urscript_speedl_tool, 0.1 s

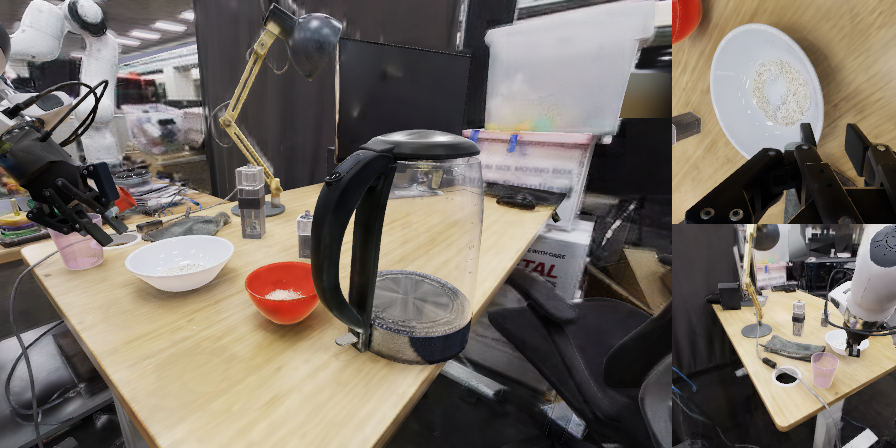R -343 183 474, 58 81 6, -81 58 -7, 30. Camera 268, 1 32 95, 100 -2 0

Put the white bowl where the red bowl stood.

speedl(in_tool([-0.004, -0.002, 0.135, 0.00, 0.00, 0.00]), a=5)
rq_move(169)
